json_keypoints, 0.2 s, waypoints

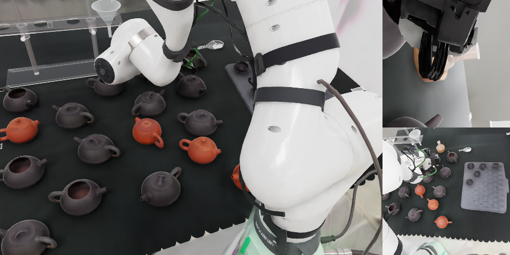R 731 67 85, 80 -35 -48, 41 91 1, 53, tips -13 -77 261, -14 1 267, -38 -48 187, -55 -49 184, -73 -50 175. Camera -247 307 724, 66 -27 -70, -35 -94 4
{"arm": {"points": [634.2, 109.0, 143.0, 715.6, 33.6, 84.3, 745.4, 100.7, 85.3], "thumb": [-13.1, -77.2, 260.6], "index": [-14.4, 1.0, 266.9], "middle": [-37.7, -48.3, 187.5], "ring": [-55.5, -48.7, 183.6], "little": [-73.4, -50.3, 174.9]}}

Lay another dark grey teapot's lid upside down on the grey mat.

{"arm": {"points": [626.9, 90.4, 184.7, 705.5, 25.4, 115.9, 732.1, 71.5, 123.8]}}
